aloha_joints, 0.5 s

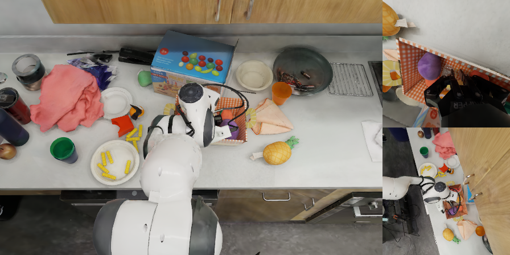R joints 6 30 -13 -109 -5 148 -18, 671 -94 47, 15 -17 -97, -29 93 -21, 22. Camera 157 -56 1073, 46 2 -89, 4 -100 0
[0.099, 0.522, -0.218, -1.895, -0.094, 2.579, -0.315, 0.25]

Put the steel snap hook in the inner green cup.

[0.086, 0.557, -0.208, -1.864, -0.080, 2.588, -0.322, 0.25]
